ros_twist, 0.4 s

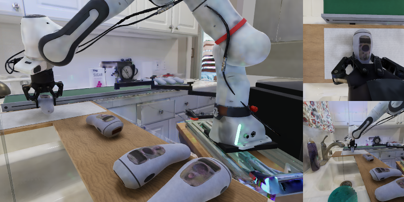R 718 -207 54, 13 -32 -94, -90 -44 2, 60. Camera 400 591 237, -16 -96 -22, -99 17 0

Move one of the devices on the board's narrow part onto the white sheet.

twist: {linear: {x: 0.001, y: -0.001, z: -0.012}, angular: {x: 0.00, y: 0.01, z: 0.00}}
gripper: {position: 0.020}
